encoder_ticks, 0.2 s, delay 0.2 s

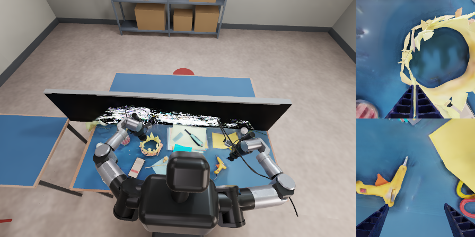R joints -27 -81 28 -97 -89 67 -129, 366 -375 126, 18 25 -95, 83 -56 0, 79. L joints -60 60 -52 -72 82 73 116, 470 294 106, 13 -15 -98, -76 -65 0, 5. Camera -95 9 1275, 55 1 -83, 4 -100 1
1739,1124,2365,941,1031,2808,584,79,1366,2734,1455,1232,2976,2873,3372,5

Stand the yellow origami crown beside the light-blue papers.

1739,1124,2365,941,1031,2808,584,80,1362,2742,1460,1222,2980,2879,3367,2
